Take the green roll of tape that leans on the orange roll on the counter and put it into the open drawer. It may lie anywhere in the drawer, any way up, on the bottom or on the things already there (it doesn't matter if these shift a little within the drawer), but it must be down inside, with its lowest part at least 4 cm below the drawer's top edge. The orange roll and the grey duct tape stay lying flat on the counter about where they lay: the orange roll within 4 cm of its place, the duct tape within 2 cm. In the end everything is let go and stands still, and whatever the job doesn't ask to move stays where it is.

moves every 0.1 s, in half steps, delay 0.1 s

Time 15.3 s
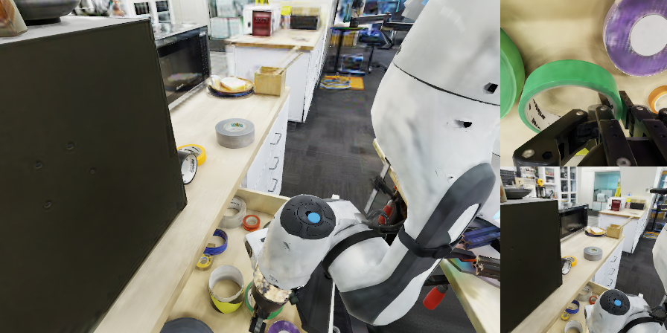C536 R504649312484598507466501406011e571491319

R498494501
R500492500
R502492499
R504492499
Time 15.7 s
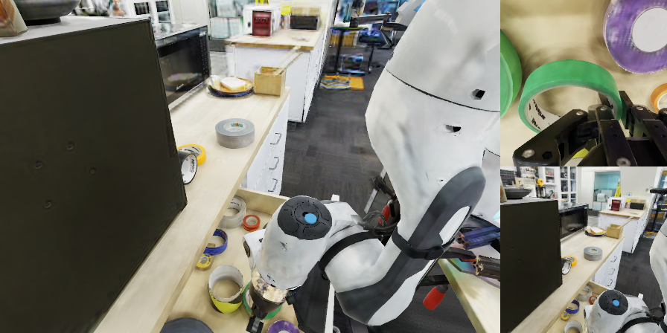C536 R503650313483598506465500406011e570492320

R504492499
R504492501
R504492501
R504492501
R504494501
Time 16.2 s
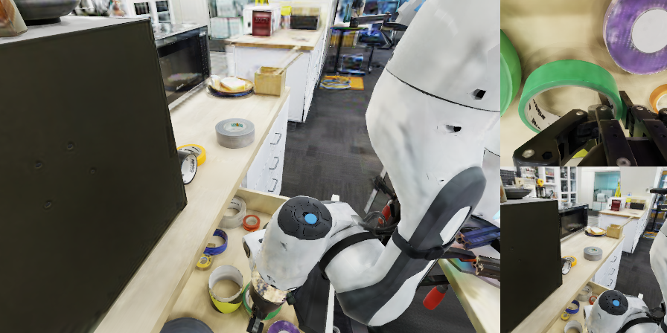C536 R503650313483598506466500406011e570492320

R506494501
R506496501
R508498502
R508498502
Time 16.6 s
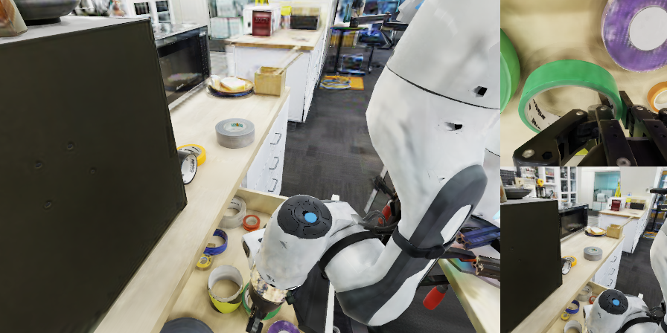C536 R503649312483598506466500406011e570492320

R508500502
R506500501
R502498500500500498521
R500498500500500498521
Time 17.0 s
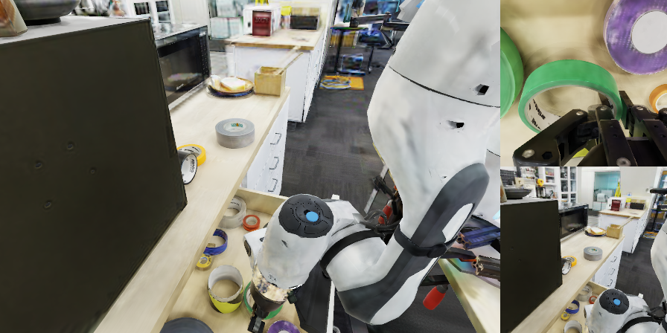C536 R504649313483598506466500406011e570491320

R500496500500500500521
R498494500500500500513
R500466500
R500440502
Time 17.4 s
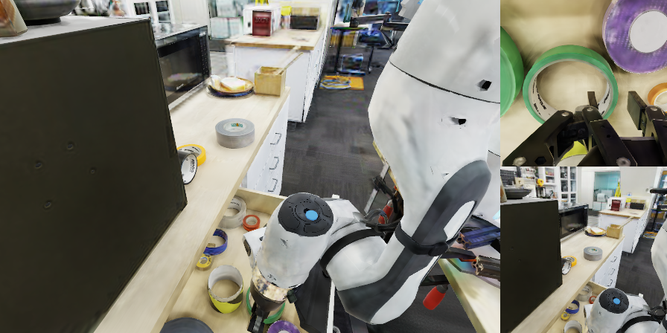C536 R504648312484598506466500406032e571490320

R501396502500500500513
R503360505502500499513
R507338506502500499540
R509328504502498499540
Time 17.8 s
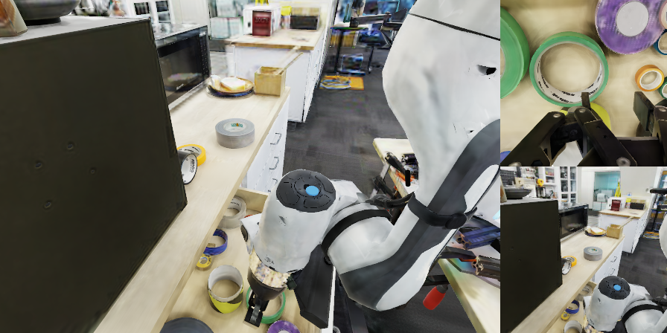C536 R502635312484599505466499406045e575481322

R512340503502498500538
R513358505502498500526
R510408509504498501514
R506454510505498503500
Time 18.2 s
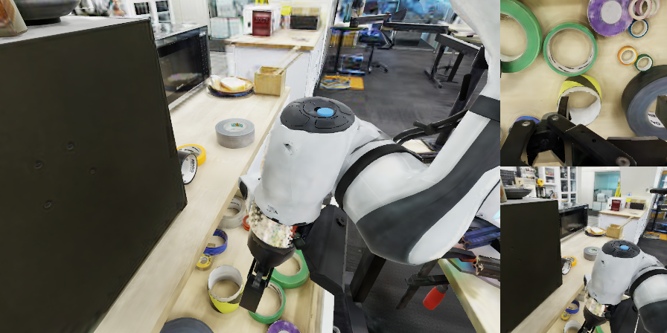C536 R503612311485599504465498406083e587464327

R500488510505498503500
R493506511507498504500
R486508509507498504500
R482504506507498506500
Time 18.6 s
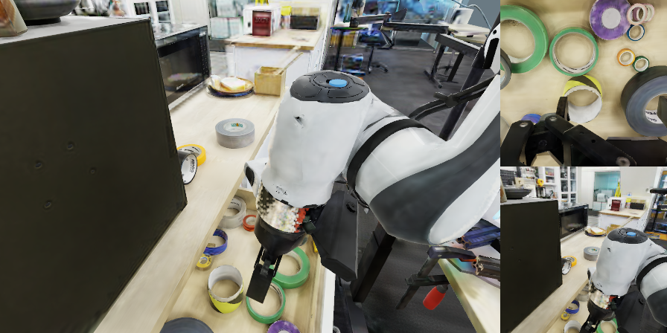C536 R506607312486599504465498406084e591460329

R481504504505498505500
R484506500
R486506497
R488508497
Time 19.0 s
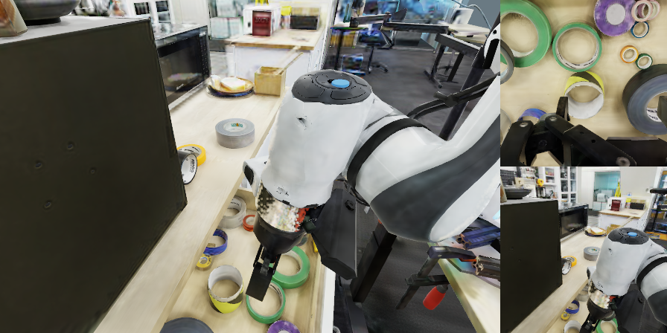C536 R505607313485599505467500406084e591460329

R488506497
R490504498
R494502499
hold
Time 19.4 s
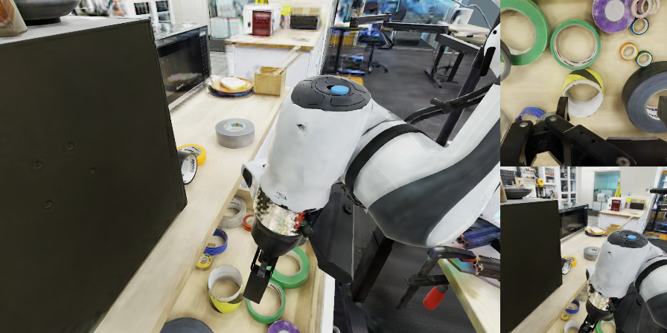C536 R504608312484598506467500406084e590461328

hold
hold
hold
hold
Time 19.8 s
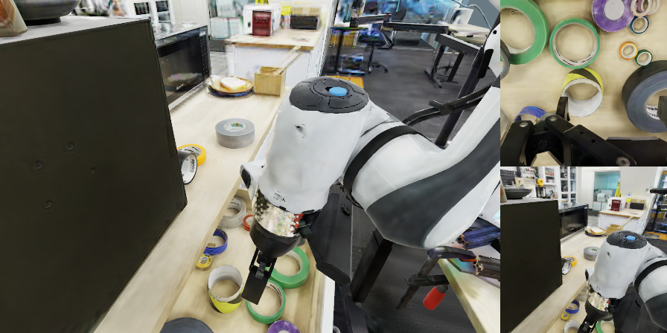C536 R503608312483598506467500406084e590461328

hold
hold
hold
hold
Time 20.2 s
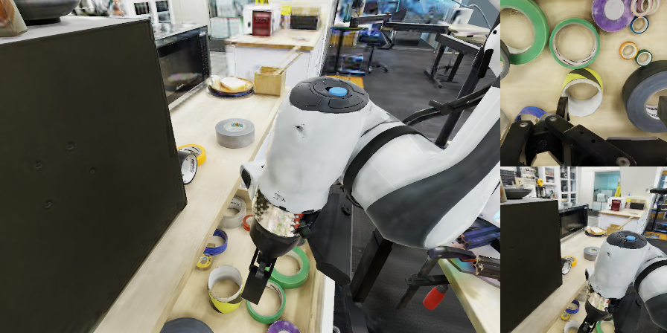C536 R503608312483598506467500406084e590461328

hold
hold
hold
hold
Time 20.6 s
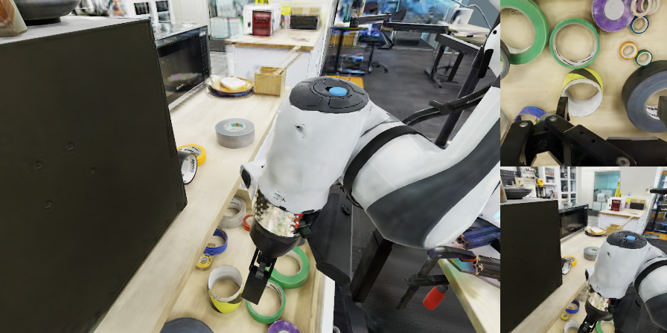C536 R503608312483598506467500406084e590461328

done
